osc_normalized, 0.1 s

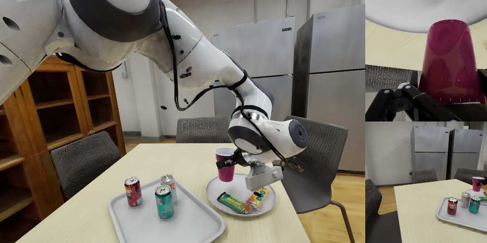R 654 -285 127, 61 55 -57, -67 74 0, 78. Camera -16 -340 474, 92 30 -23, 29 -95 -10

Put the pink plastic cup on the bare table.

[0.157, 0.031, -0.002, 0.000, 0.001, -0.063, -0.79]
